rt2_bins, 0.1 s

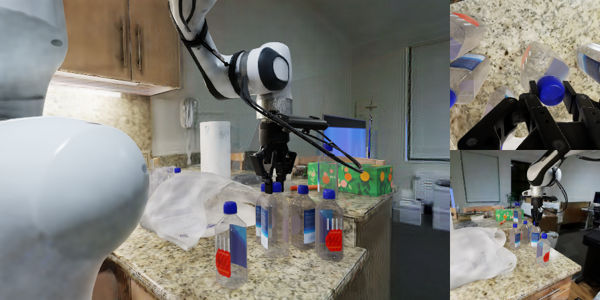R 508 -4 81, 0 0 -100, -94 35 0, 31. Camera -57 -275 209, 80 60 -5, 60 -80 -2

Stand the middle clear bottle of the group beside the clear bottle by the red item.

0 128 128 128 128 128 109 255
